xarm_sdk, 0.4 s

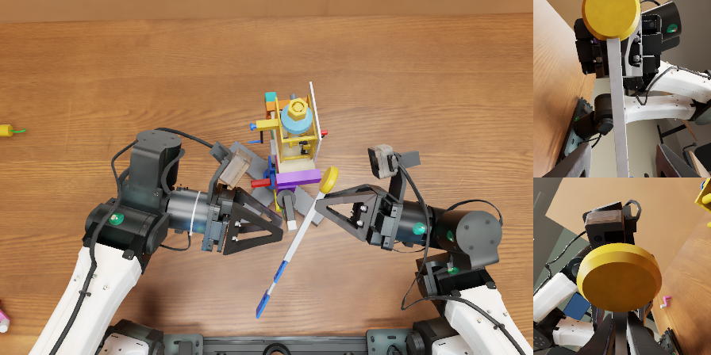R 195 -49 311, 17 98 11, 52 1 -85, 8. L 168 22 299, -19 -98 -11, -58 2 81, 42. Camera 21 36 913, 34 -1 -94, -2 -100 0
right.set_servo_cartesian([194.9, -48.5, 311.0, -82.4, -30.5, -14.0])
right.set_gripper_position(74)
left.set_servo_cartesian([168.0, 22.0, 298.7, 97.6, -34.8, -15.5])
left.set_gripper_position(369)

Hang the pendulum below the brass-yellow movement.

right.set_gripper_position(0)
left.set_servo_cartesian([161.0, 4.3, 291.3, 98.0, -30.6, -14.4])
left.set_gripper_position(361)
